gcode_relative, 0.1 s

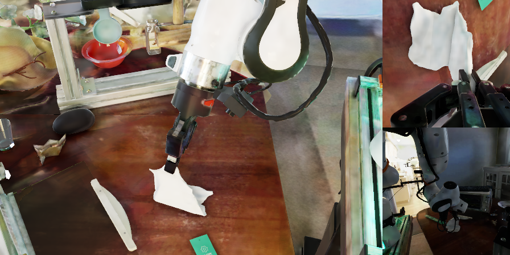R 424 121 97, 17 48 -86, -2 88 48, 9. Camera 237 618 660, 22 -72 -66, -96 -29 0

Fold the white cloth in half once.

G91 G1 X-1.4 Y-16.2 Z-2.9 A1.9 B0.0 C0.1 S0.0
